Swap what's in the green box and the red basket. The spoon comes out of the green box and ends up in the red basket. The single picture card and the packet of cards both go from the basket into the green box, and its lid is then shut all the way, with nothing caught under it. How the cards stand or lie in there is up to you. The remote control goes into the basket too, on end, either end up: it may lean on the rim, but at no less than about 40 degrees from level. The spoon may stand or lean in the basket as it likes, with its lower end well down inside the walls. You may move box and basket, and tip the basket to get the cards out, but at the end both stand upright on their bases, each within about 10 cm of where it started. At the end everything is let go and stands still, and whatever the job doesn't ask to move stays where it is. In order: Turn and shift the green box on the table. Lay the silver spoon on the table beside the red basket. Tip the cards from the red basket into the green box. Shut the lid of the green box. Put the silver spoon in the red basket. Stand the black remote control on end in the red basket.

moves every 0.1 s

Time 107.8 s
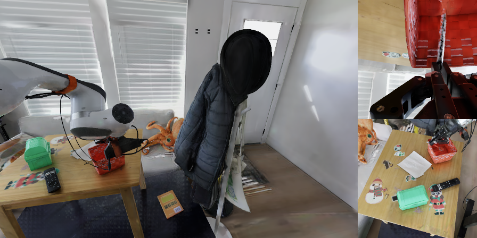C523 R413597410448565556427501431008e401507274

R498498498
R499499497
R499499497
R499499497
R499499497
R499499497
R499499497
R499499497
R499499497
R499499497
R499499497
R499499497
R499499497
R500500498
hold
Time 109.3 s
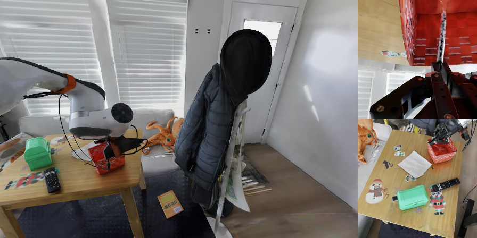C523 R413596409448564556427500431008e401506274

hold
hold
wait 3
R500500500500500500517
R500500500500500500517
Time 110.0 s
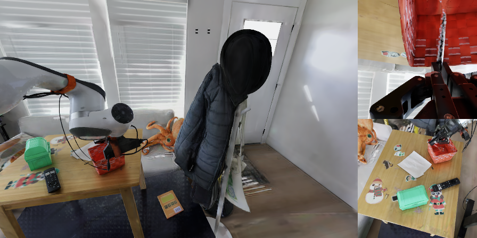C523 R413596409448564556427500432013e401506274

R500500500500500500516
R500500500500500500506
hold
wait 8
R505484494
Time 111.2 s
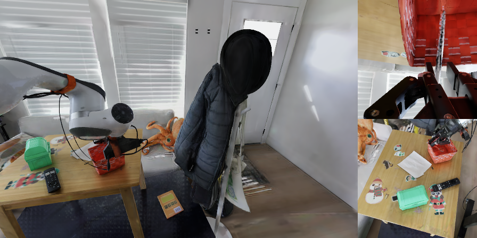C523 R413596409447564556427500432024e400506273

R511468488
R514453485
R516443483
R506453478498500497500
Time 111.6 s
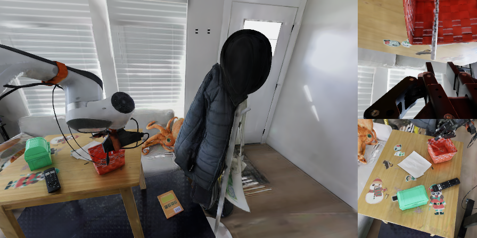C523 R416583405447564556427500432024e398505267

R495468474495499495500
R484491468493499493511
R477508464491499492511
R473519461491499492508
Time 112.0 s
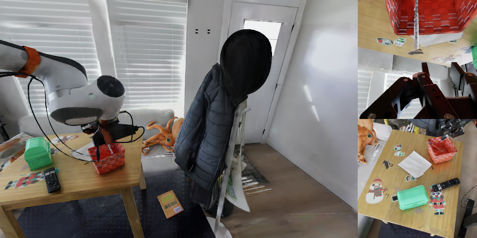C523 R412578397450569552428499431036e394504258

R481517471494499493500
R482517472494500492506
R483517471494500491506
R479519467493501490505
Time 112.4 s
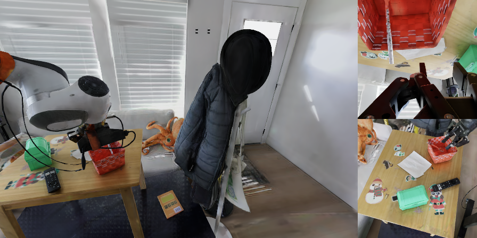C523 R405583387452576545429498429042e390504251

R484513475495501492500
R483513474496501491507
R483514471495500491507
R480517467494500490505
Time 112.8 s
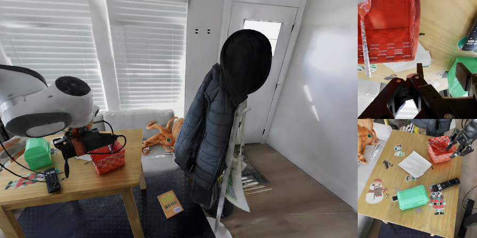C523 R399587380456580540430497429049e386505245

R485512476496501492500
R484512475496501491507
R483513472496500491507
R481514470495500490505
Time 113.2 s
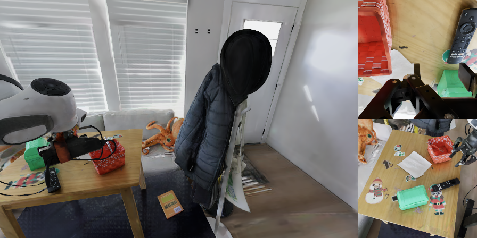C523 R392592370462586533430497428056e382507237

R484511476497500492500
R486509479498500493507
R489507482498500493507
R491506484498500494505
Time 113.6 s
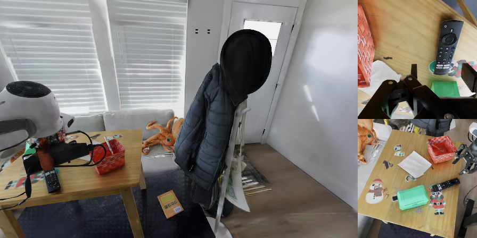C523 R387596363467590529430498428063e378509231

R491505486498500494500
R492503489499500495500
R493502491499499496500
R494501492499499496500
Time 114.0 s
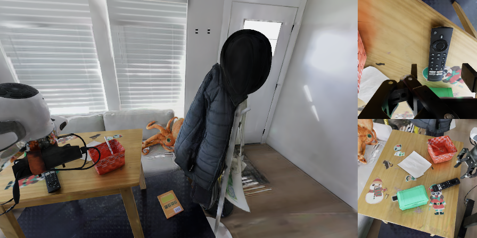C523 R385598359470591527430498428063e377510228

R495501493499499497500
R494501493499499497500
R494501493499499497500
R495499495499499497500
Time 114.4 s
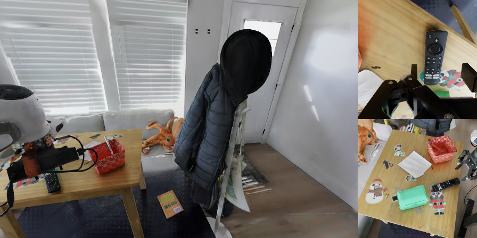C523 R384599357471592526430499428063e376511226

R496498497
R497497499
R498497500
R499497500
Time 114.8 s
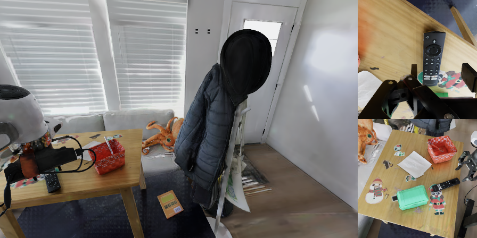C523 R383599356472593526430499428063e375512225

R499497500
R498496500
R499496501
R500497501
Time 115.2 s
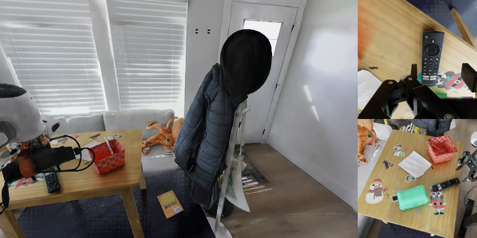C523 R383599356474593525431500428063e376512225

R501498502
R501499502
R501499502
hold
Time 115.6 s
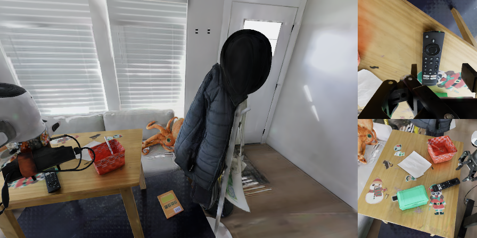C523 R383599356473593526431500428063e376512224

hold
hold
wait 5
R497513503
R495524506
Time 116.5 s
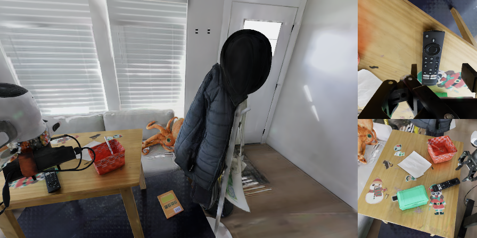C523 R383599357473593525431499428063e377511226

R494532508
R493536509
R493533507
R494528506
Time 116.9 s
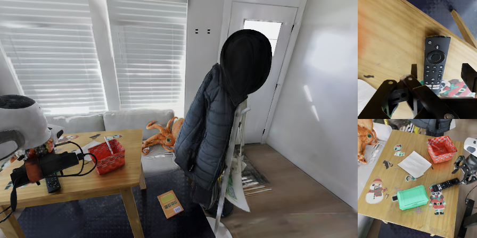C523 R381608359473593523431498428063e379509231

R495523505
R496519504503499500500
R497516503503499500500
R497514502503499500500
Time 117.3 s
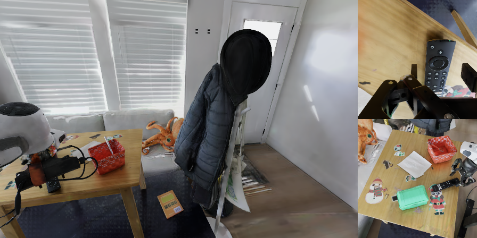C523 R380613360473594523431498428063e381507235

R498513502503499500500
R498513501503500500500
R498513501504500500500
R498511500504500500500
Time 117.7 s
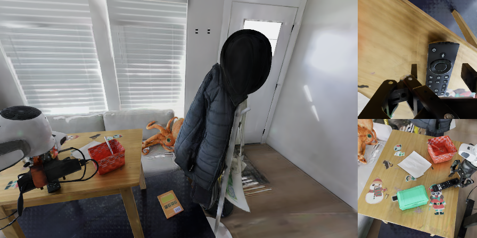C523 R380615360473593523431498427063e382507237

R499508500503500500500
R500506499
R500504499503500500500
R500504500503500500500
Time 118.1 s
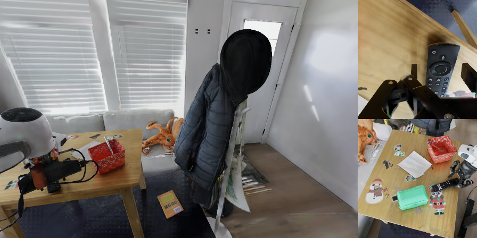C523 R379616360472593523431498427063e382506238

R500503500503500500460
R501503499503500499460
R501502498502500499460
R502501498501500499460
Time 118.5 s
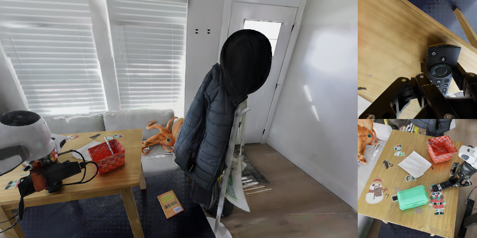C523 R379617361472593525432499427038e382507238

R502499498501500500461
R502499498500500500464
R502499498500500500464
R502499499500500500464
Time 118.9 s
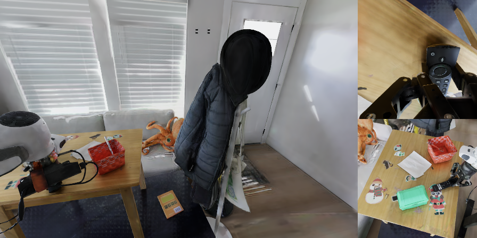C523 R379617361473593526432500427036e381507238

R501499499
hold
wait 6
R500482500500499499490
R500465500500499498490
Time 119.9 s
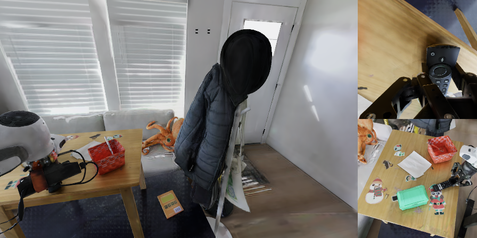C523 R379616360472593526432500427036e381507236

R502456502500496492490
R505454504499494487490
R506459505499492482490
R507465505498491479490
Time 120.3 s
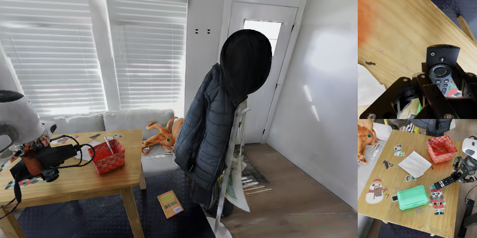C523 R380604361482595525440509421036e377509230

R508469506498490477490
R509470507498490476490
R510469509498490476490
R510468509499490476490
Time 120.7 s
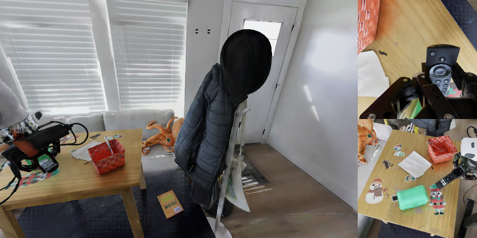C523 R382595362501597524455522414036e373511228

R510468510499490476490
R510467510499490476490
R510467510500490475490
R510466510500490475490
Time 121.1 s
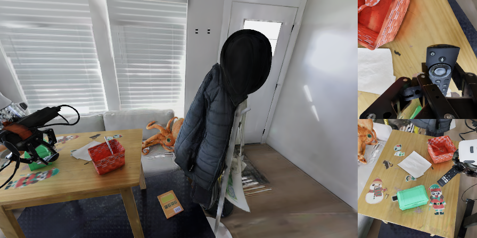C523 R384587364522594526472531409036e369513227

R510466510500489475490
R510465510500489476490
R510465511500488476490
R510464511500487475490
